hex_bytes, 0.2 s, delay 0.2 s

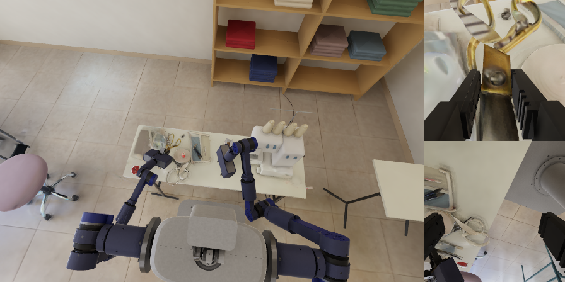R 70 1071 370, -19 98 2, 23 7 -97, 67. L -269 1237 534, 30 64 70, 92 -1 -38, 21. Camera 1312, 2 90 44, 100 -2 0

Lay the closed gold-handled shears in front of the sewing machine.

8008008008008008003458468037A87EE815823FFF
